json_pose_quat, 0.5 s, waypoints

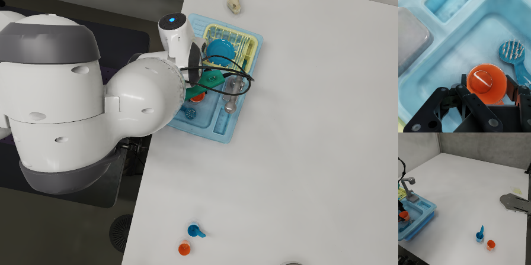R 389 114 71, 23 -30 -93, -80 -60 0, 58. Camera 434 -72 1053, -1 6 -100, 98 20 0
{"arm": {"position": [0.389, 0.114, 0.071], "rotation": [0.087, 0.876, -0.441, 0.173], "gripper": 0.058}}

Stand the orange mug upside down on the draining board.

{"arm": {"position": [0.375, 0.130, 0.157], "rotation": [0.086, 0.877, -0.442, 0.169], "gripper": 0.018}}
